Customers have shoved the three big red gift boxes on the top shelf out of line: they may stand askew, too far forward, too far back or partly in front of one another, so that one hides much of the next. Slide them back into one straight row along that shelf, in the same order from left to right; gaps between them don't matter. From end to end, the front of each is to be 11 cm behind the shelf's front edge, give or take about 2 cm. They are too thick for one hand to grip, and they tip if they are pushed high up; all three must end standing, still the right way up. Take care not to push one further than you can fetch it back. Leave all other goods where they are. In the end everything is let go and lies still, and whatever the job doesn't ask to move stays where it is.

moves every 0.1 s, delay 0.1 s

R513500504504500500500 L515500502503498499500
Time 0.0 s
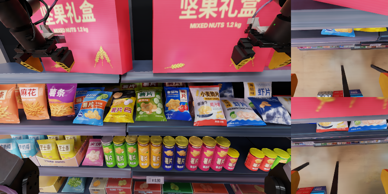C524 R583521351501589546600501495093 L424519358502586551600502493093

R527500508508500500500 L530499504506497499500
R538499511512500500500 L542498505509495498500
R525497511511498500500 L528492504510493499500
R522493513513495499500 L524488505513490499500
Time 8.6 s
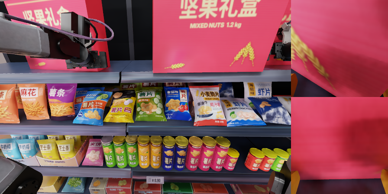C524 R635520403501540592600502498093 L441517391473521594596503527094

R501501499 L502496500
L502497501
L503497501
L503497501
L503498501
L503498501
L503497501
R497497486501497500481 L510494489
R493493472502495500481 L517490476
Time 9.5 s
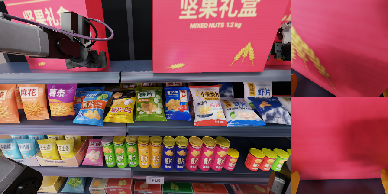C524 R635520403501540592600502498089 L441517390473521594596503527094

R491490467502493500490 L518489472
R484475466506488498480 L514498464497503502500
R477467467508485497480 L507512462493503504500
R471469471508483498489 L505522465490503505500
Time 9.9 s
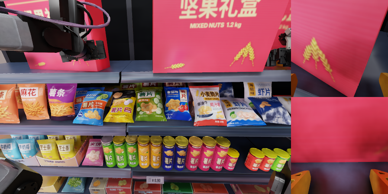C524 R636525398496541591600504502061 L443506381473512595596496528094

R464474475509478499481 L495533482485509505500
R461477477509475500481 L485543502481515506500
R460479478509473501472 L482550516478520507500
R462480480509474501482 L490551520478525507500
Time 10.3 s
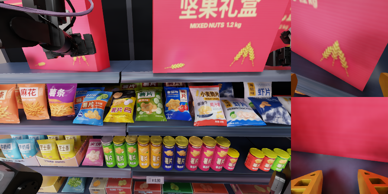C524 R629523394481536591598503519033 L435503375472512595595493529094

R466481481509477502490 L505548520479529506500
R472482482508480502481 L513545519480528505500
R477484483506483503481 L516542518482526504500
R482486483505486503494 L516534515485523503500
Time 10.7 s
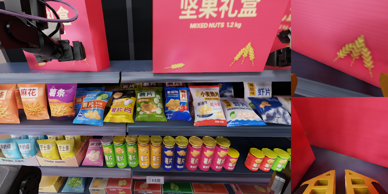C524 R622522391463531588592501538003 L426510379483522596598498518094

R485486485504488503500 L514526513488520502500
R487485485504490503500 L513521511489517502500
R488483486504491503500 L512522511490516502500
R489484486504491503500 L511524510489515501500
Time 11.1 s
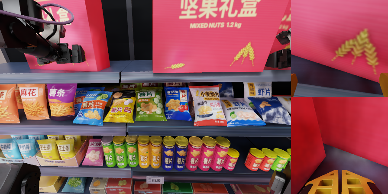C524 R619522390456530585589501546000 L425512381492526596600500509094

R489484486504491504500 L509526510489514501500
R491484486504493504500 L511524508490513501500
R492485487503495504500 L513523506491512501500
R493484488503496504500 L514522505491511501500
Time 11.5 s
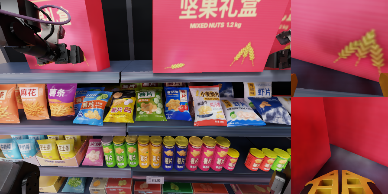C524 R617522389451528583586500551000 L424512382496528596600500504094

R494484488502496504500 L514522505491510501500
R494484488502497504500 L512522505491509501500
R494484489502497504500 L512522505491509501500
R495486490502497503500 L511520504492507500500
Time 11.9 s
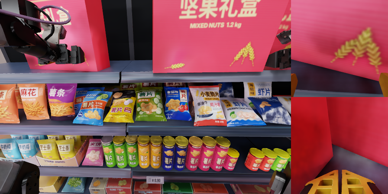C524 R617522388450528582586501552000 L425514383499530595600501501094

R494487493502498502500 L508513501495505500500
R495490495 L505505500498503500500
R496495497 L503500500
R497496497 L502499500
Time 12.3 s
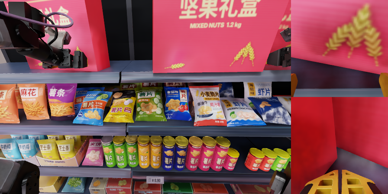C524 R616519387448525581584503554000 L427518383504536593600501496094

R498496498
R499496498
R499497498
R499498499
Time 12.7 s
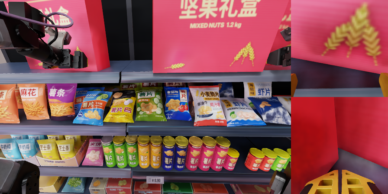C524 R616519386447525581584502554000 L427518383504536593600501495094

hold
R500502500
R501503501
R501504501
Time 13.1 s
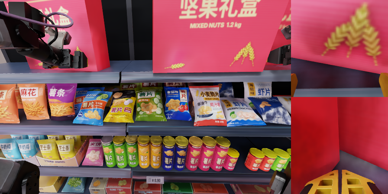C524 R615517386448525582584501554000 L427518383504536593600501495094

R501504501
R501503501
R501502501
R501502501
R501501501
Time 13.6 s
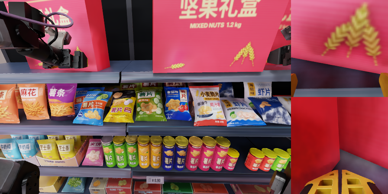C524 R615518386447525581584502554000 L427518383504536593600501495094

hold
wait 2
R490500503 L500499506
R480500505 L500499511
R470499506 L500499516
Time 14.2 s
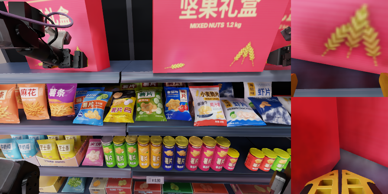C524 R615519386448525582585504553000 L427518384504536593600501495094

R464493508502499497500 L501501518
R463491509503499497500 L501501519
R459492509503497498500 L502499519
R452492509502495499500 L503498519
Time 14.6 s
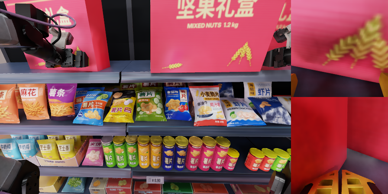C524 R608520386451527583587503550000 L426518388504537593600501495094

R450492508502494500500 L503499521
R450492507503495500500 L503500521
R452492506503495500500 L502500522
R452492506503495500500 L502501522
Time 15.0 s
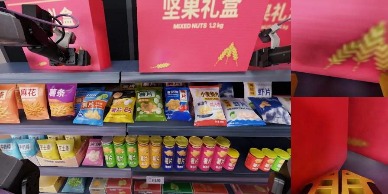C524 R597520388451527583586503551000 L427518393505537593600501495094

R452492506503495500500 L502500522
R452493505502495500500 L502501522
R452493505502495500500 L502501522
R463494504502495500500 L501501517
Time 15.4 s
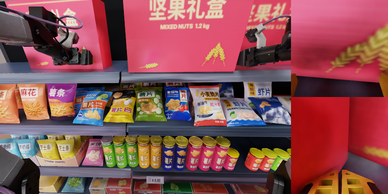C524 R585520389450527582586503552000 L427518398505537593600501494094

R466494503503496500500 L501501516
R469495503503496500500 L501501515
R467495503503496499500 L502501516
R470495503502495499500 L501502513
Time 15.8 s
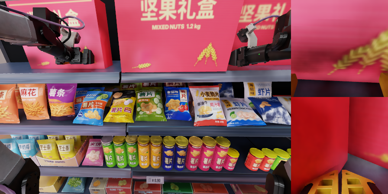C524 R579519389450527582586503551000 L427517401505537593600501494094

R472495502502495499500 L501503512
R475495501503495500500 L501503511
R475495500503495500500 L501503512
R473495500503494500500 L502504512
